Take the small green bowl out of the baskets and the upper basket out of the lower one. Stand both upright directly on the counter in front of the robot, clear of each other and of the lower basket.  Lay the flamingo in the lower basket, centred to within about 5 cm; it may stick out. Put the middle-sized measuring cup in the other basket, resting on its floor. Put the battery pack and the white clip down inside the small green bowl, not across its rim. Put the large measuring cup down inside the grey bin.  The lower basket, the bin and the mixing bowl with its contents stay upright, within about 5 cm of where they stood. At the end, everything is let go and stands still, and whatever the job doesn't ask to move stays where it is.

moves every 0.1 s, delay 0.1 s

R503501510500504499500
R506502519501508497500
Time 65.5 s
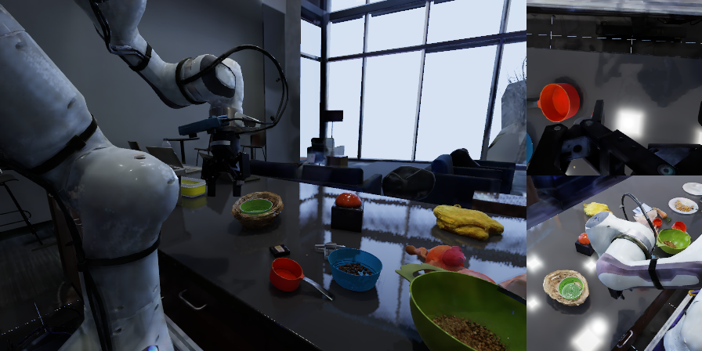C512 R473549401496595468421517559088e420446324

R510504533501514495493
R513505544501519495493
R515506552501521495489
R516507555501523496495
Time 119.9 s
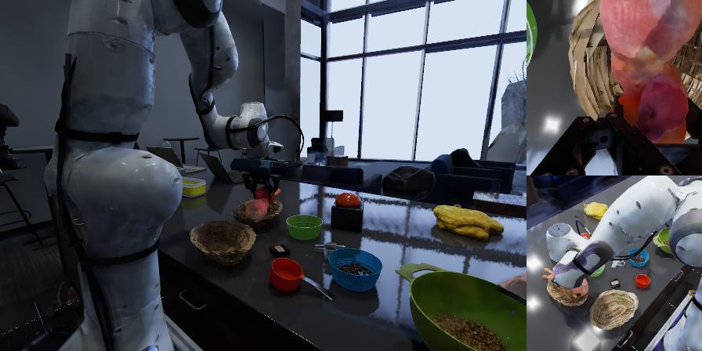C512 R498573478508598518408500540056e456448374

R502505498
R502504498
R502503498
R502503498500501500532
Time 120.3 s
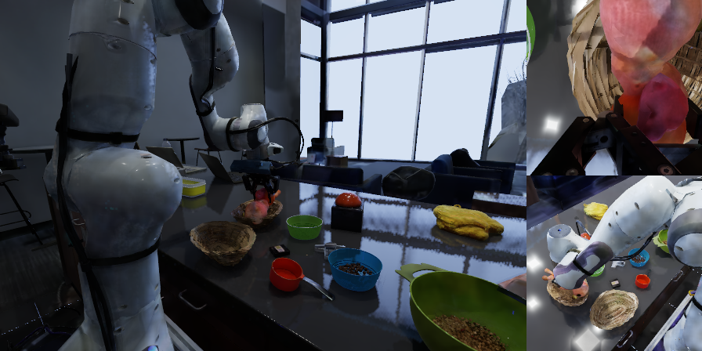C512 R498574478508598518408500540056e456448374

R502503498500501500532
R502502498500500500532
R502501499500500500525
R502501499500500500513
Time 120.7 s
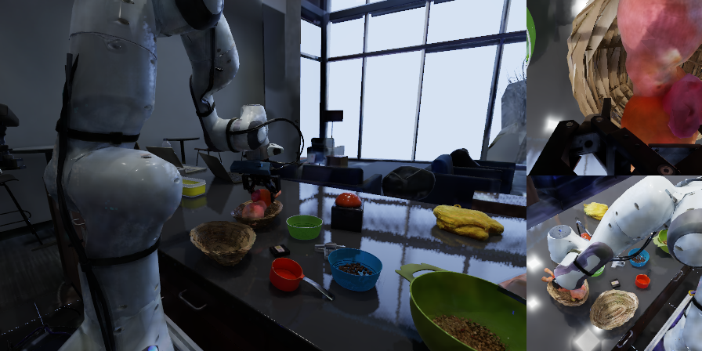C512 R498575477508598518409500541081e456448374

hold
hold
hold
hold
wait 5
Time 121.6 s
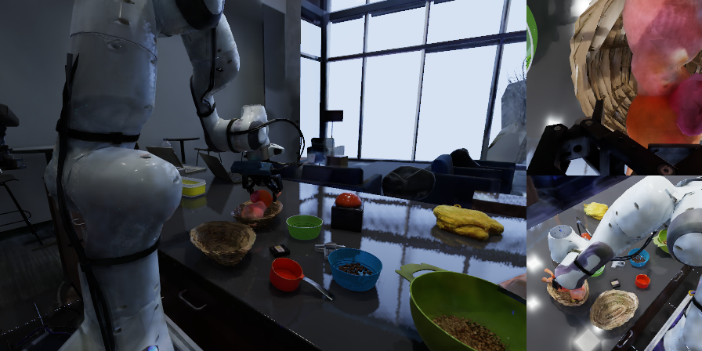C512 R498575477508598518409500541088e456448374

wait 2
R499490499
R498480497
R498463495
R497447493
R499444482499496501500
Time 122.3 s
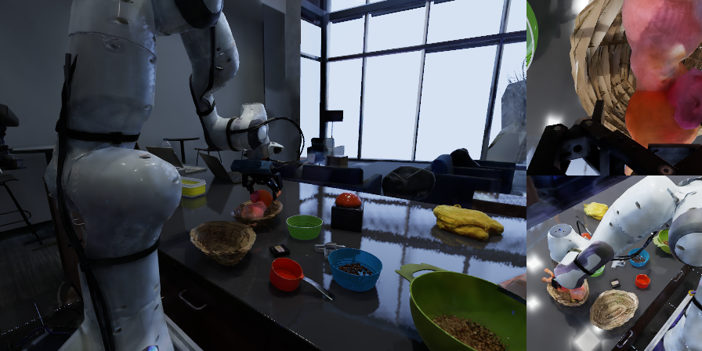C512 R499572478509598519409500541088e456447373

R500447472498492503500
R501465459498488505495
R502482451497486506495
R502494446497484506495
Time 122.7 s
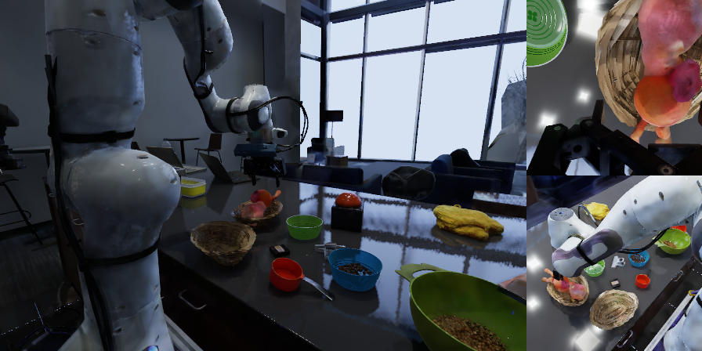C512 R501560472507598518406501533086e451444365

R502500444498485506494
R501501445499485507494
R500500446500486507494
R499498446500485507492
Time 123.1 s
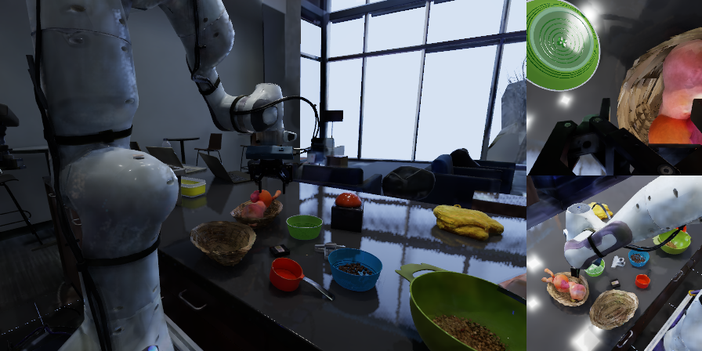C512 R506563457502599514401499517077e450443359

R498497447501485507493
R497497449501485507493
R497497450502484507493
R496497451503484508493
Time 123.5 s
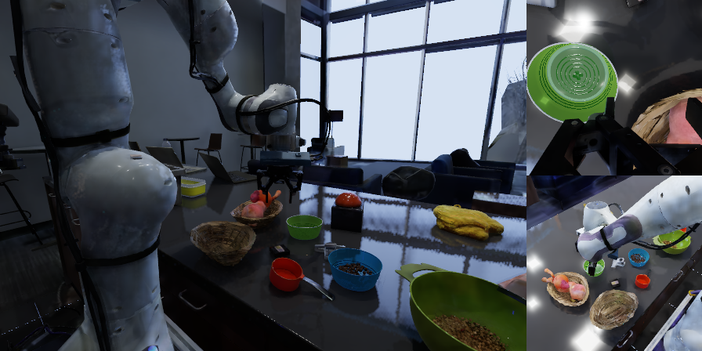C512 R510565442496599511400496501070e448442355

R496497452503484508493
R497497452504484508493
R497497453504485508493
R496497455505485508494
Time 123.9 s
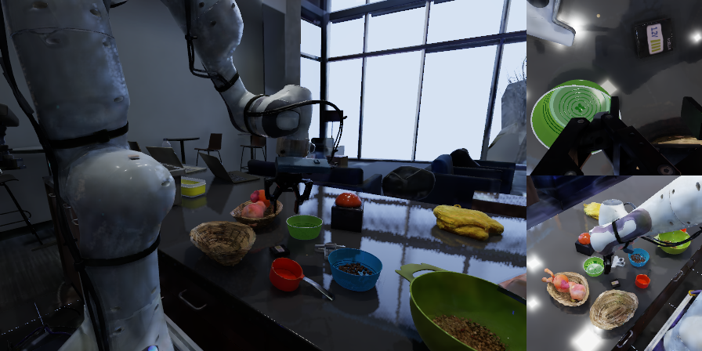C512 R514568427490599509402492484060e448441351

R496497456505485509493
R496497457506484509493
R496497458506484508493
R497497458506485508492
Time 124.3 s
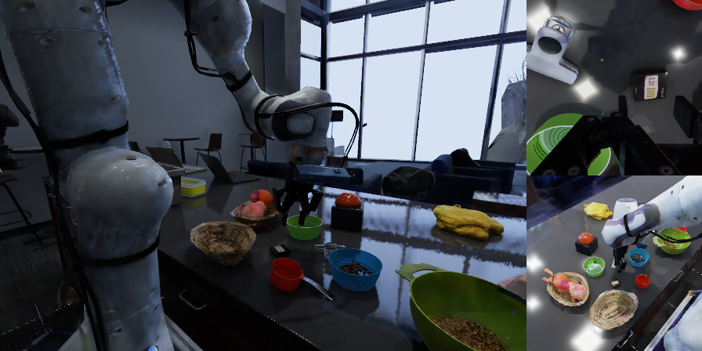C512 R518571413483598507406486468050e449441348

R497497459506485508493
R497496462506486507493
R496496471505489506500
R496496476505490505500
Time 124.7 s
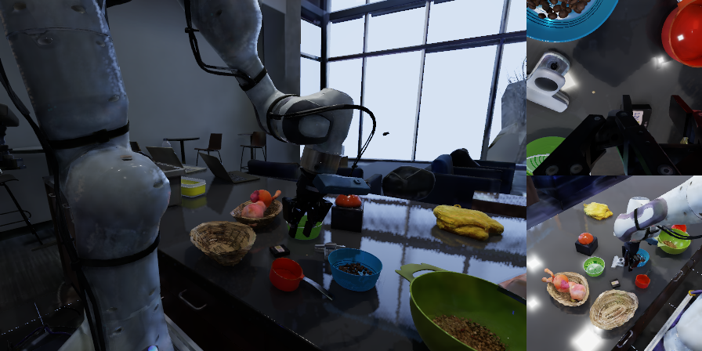C512 R520573400477597507413482455042e450441346

R495496480504491505500
R495496482503492504500
R496497484503493504500
R496497487502494504500
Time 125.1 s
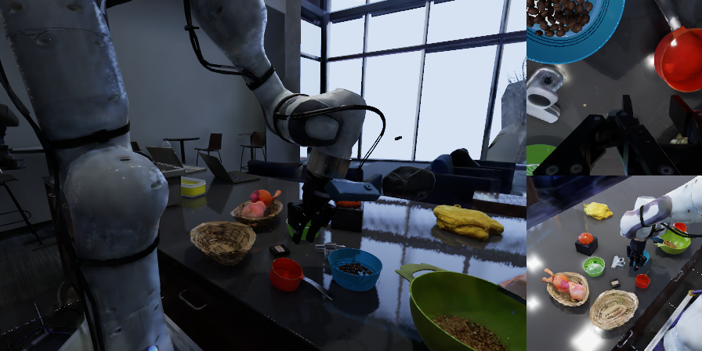C512 R521573393474596507417481448042e451441345

R496497489502494504495
R496498490502495504495
R497498490502495504495
R497498489502495504500
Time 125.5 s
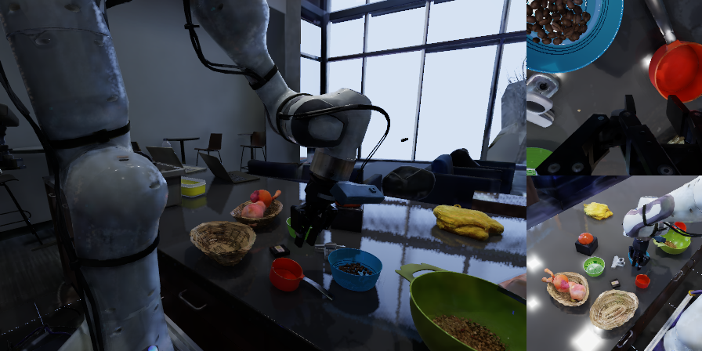C512 R522573390472596507419481444037e451441345

R497498492501496504500
R497498495501497503500
R497498497501498503500
R496498499501498503500
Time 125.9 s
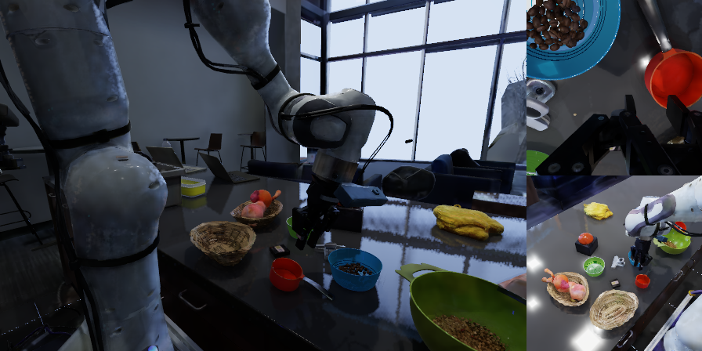C512 R522574388472596507421481442037e451441344

R496498499501498503500
R496498499501498503500
R498497499501498503500
R499497501
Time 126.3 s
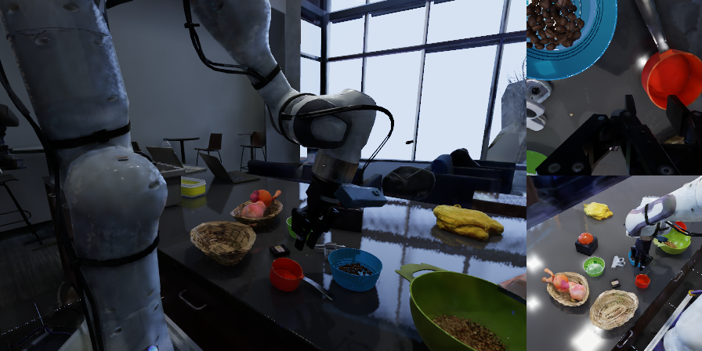C512 R521574387470595507422480441037e451441344

R501497503
R501498505
R501499505
R500501504
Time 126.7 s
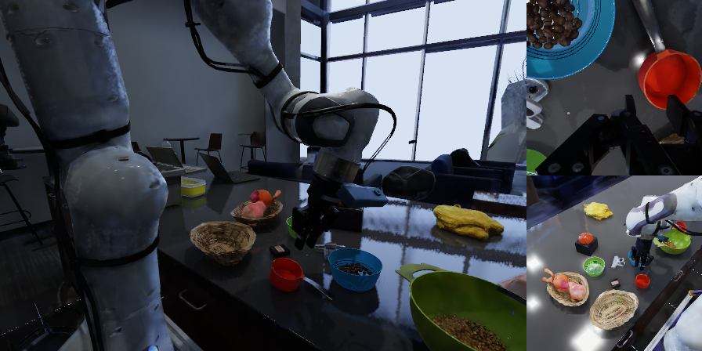C512 R521573387469595507423479440037e451441344

R500501502
hold
hold
hold
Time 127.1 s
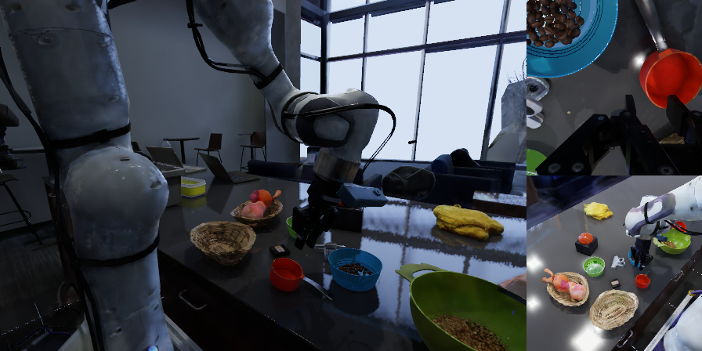C512 R521573387469595506423479440037e452441344

hold
hold
hold
hold
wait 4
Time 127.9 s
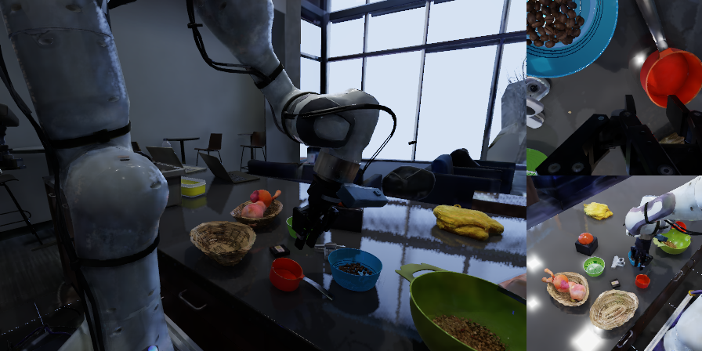C512 R521573388469595507423479440037e452441345

hold
R498503500502495498500
R496506500504490497500
R494511499506483496500
R492516499508479495500
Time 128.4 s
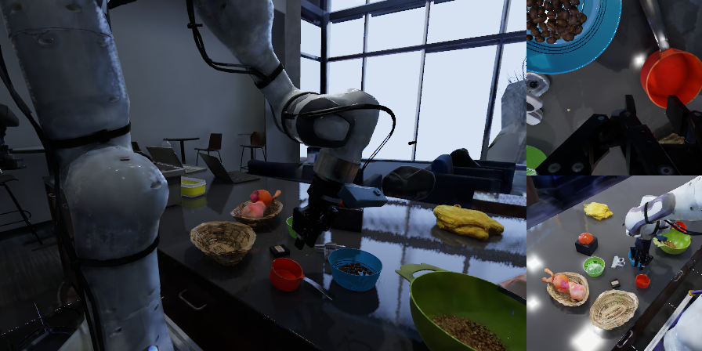C512 R521573388469595507426480436037e452441345

R490521499507482495500
R489524499505486496500
R489527500503492497500
R490530500502495498500
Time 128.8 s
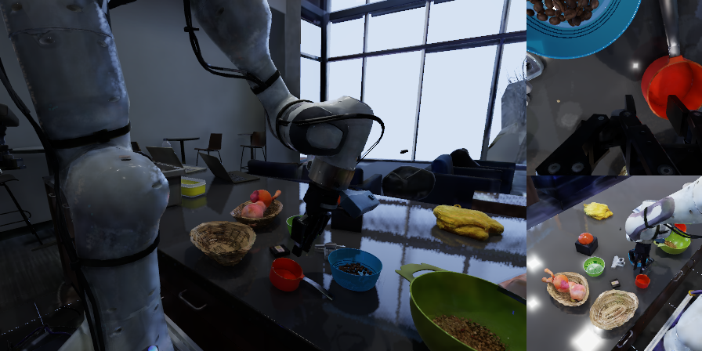C512 R519577388470595508437486424037e452441345

R491530500501497498500
R493529500
R495522499
R497515499
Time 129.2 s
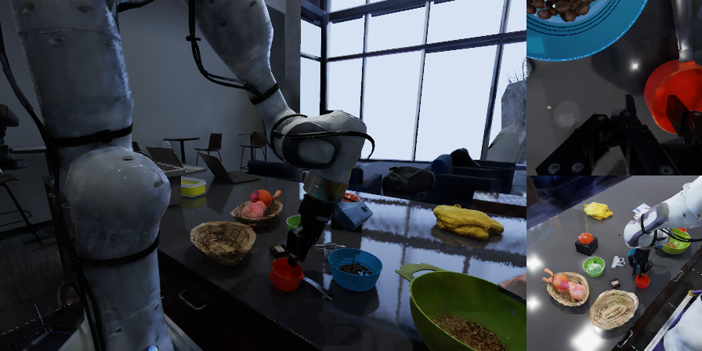C512 R516584388470595508438487422037e455442347

R498509499
R499505499
R499504499
R499504499
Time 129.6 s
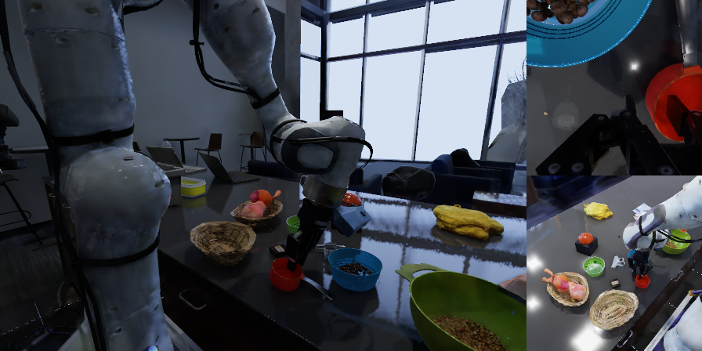C512 R516586388470595508439487422037e456442349

R498504499
R497503499
R498501500500500500463
R499500500500500500463
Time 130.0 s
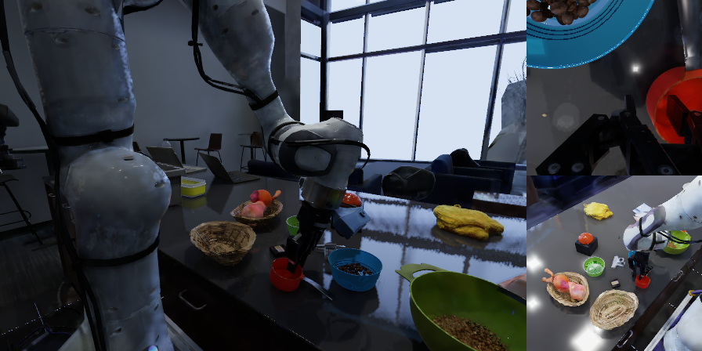C512 R516587388471595508439488421037e456442349

R500499500501500500464
R500499500501500500479
R500499500500500500494
hold
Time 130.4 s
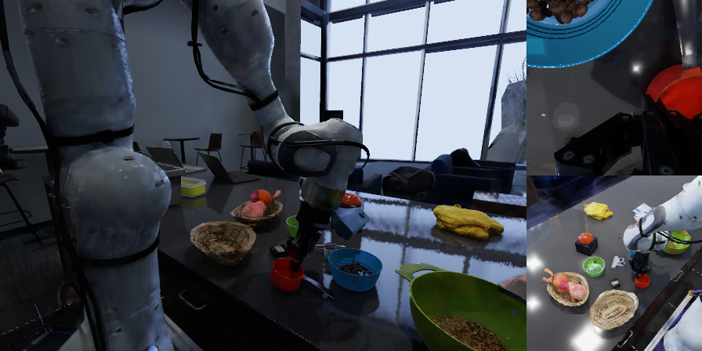C512 R516587388471595508439488421004e456442349

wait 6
R500490500
R500481500
R500468500
R500457499
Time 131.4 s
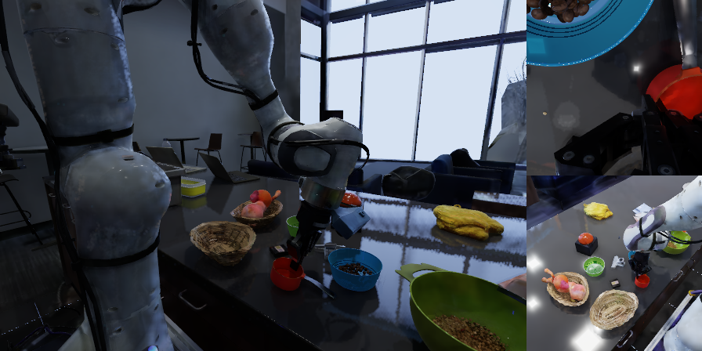C512 R516587389471595509439489421004e455442348

R500452497
R500453495
R500463493
R501474491498502500497
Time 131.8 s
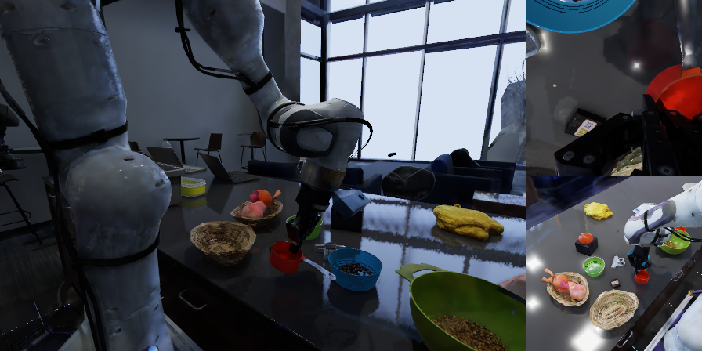C512 R515576391471595510440490420004e450441343

R502484490497502500497
R502491489496502500497
R502493488496501500497
R502494489496501500497
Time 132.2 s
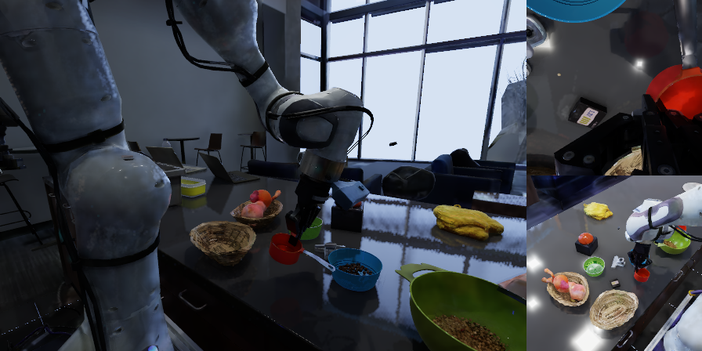C512 R515573391471595511440492421004e447441340

R502494489496501500497
R502493492497501500497
R501493495
R501495499
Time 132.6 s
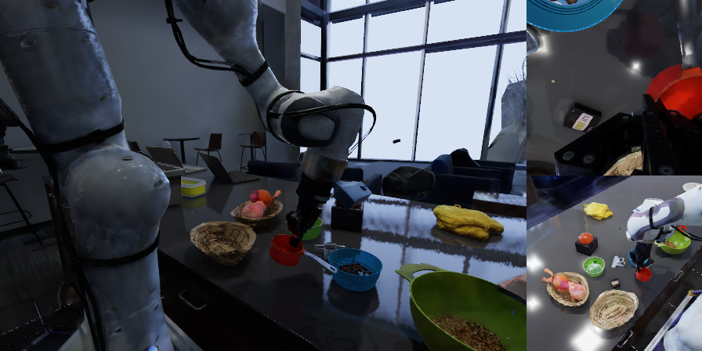C512 R516572388471595509439489421004e446441339

R500497501
hold
R499501501
R499502500
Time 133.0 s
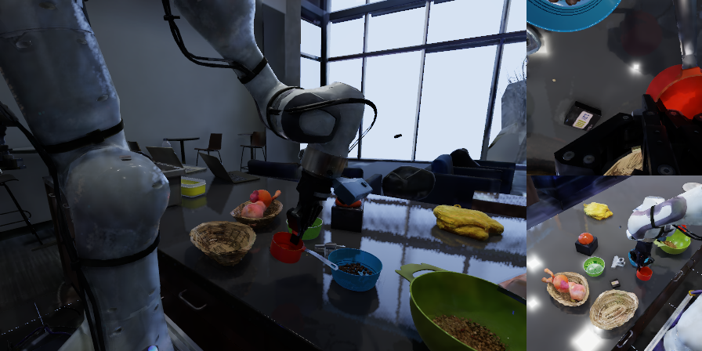C512 R516570388472596509439489421004e445441338

R500502500
R500502499
R500502499
R500502500
R500502500
R500502500
R500502500
R500502500
R500502500
R500502500
R500502500
R500502500
R500502500
R493500507499503499497
R486498513498505498497
R476495523497508495497
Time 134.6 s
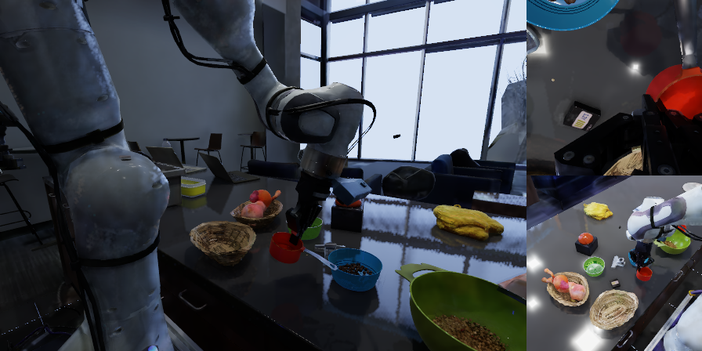C512 R515571388471595508438488422004e445441339

R469492530497510493497
R465488534497511491497
R462485535498512490497
R461484534499512489497
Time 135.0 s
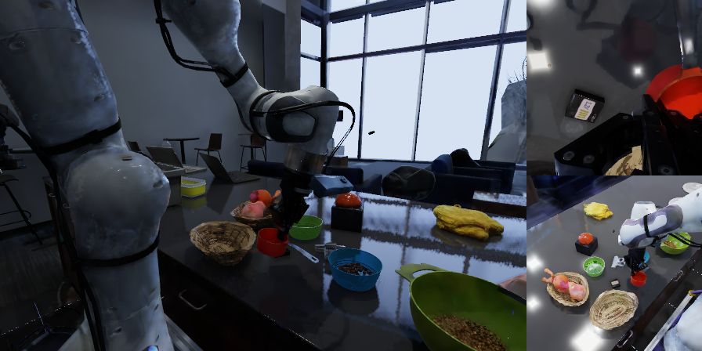C512 R507571396475597504431485429004e441441338

R462484533500512489497
R462486532500512489497
R462487532500512489497
R463488533501512490497
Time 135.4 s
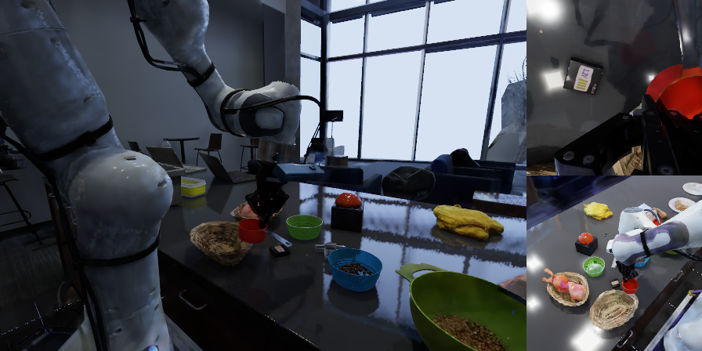C512 R496568406484599502422489438004e433441334

R463489534501513490497
R462490534502513491497
R462490535502513491497
R464495533503513491497
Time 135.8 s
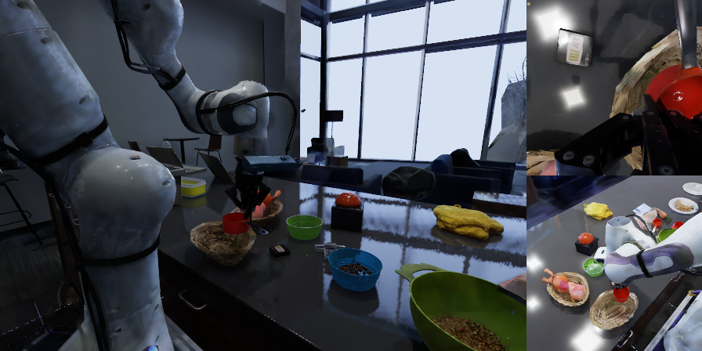C512 R486567415494600499415495448004e427442332

R466500532504514491497
R473510525504510494497
R479518519504507497497
R487525513504504500497
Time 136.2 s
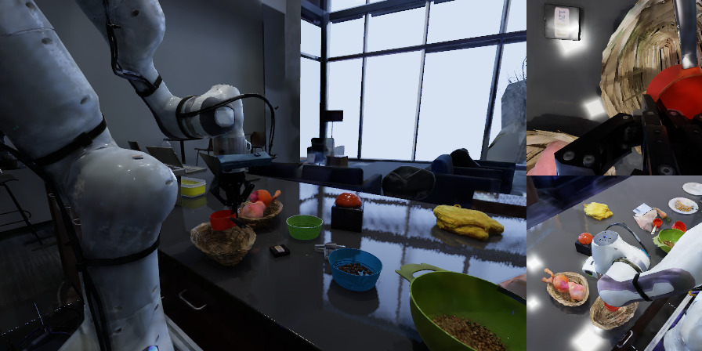C512 R477568423504600499410503457004e425443334

R491530510504503502497
R494525510503502503497
R494524509503502503497
R495521510503502503497
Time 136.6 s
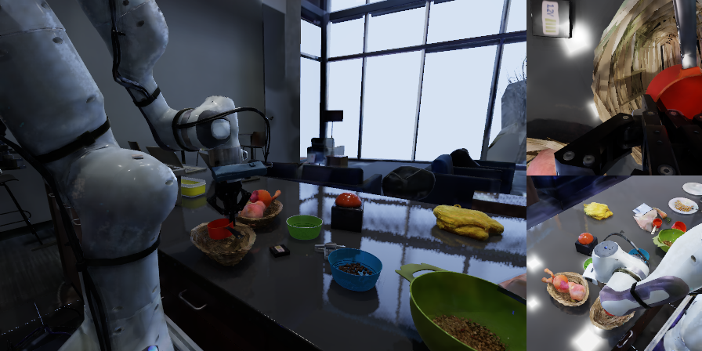C512 R475575423505600500409504458004e427442338

R495520509503502502497
R495516508503502502497
R496514508503502501497
R497512508503502501497
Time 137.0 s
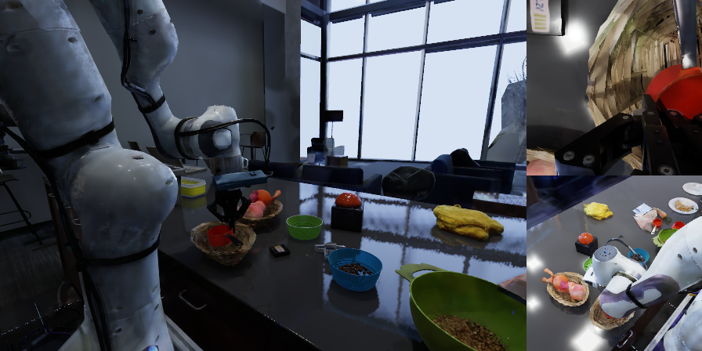C512 R474580424503600500409503458004e431441342

R497511507503502501497
R498512506502502501497
R498511506502502500497
R499509506502502500497
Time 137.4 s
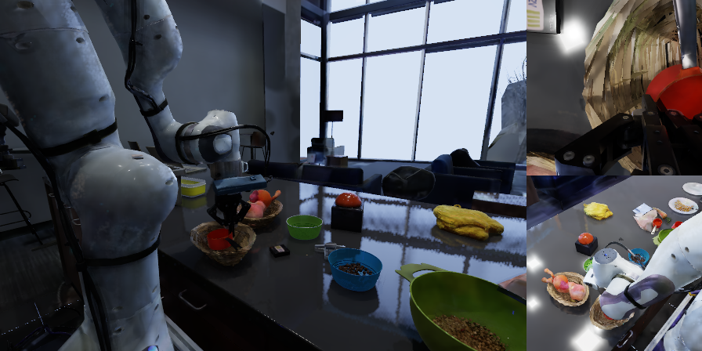C512 R474583424503600500409503458004e433441345

R500507506502502500497
R501505505502502500497
R501503505502502500497
R502502505502502500497
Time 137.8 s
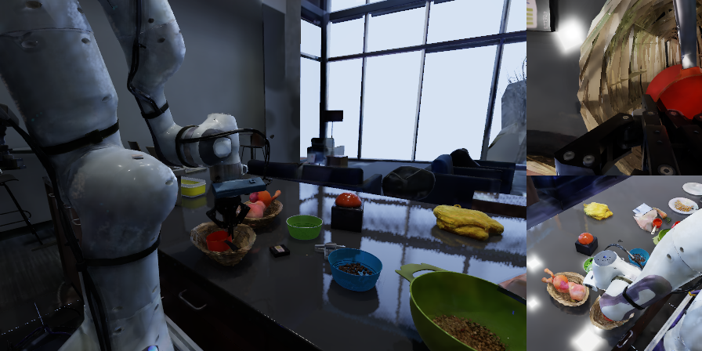C512 R473585425502600500409502458004e434441347

R502502505502502500497
R502502505502502500521
R501502504502502500521
R501502503501501500521
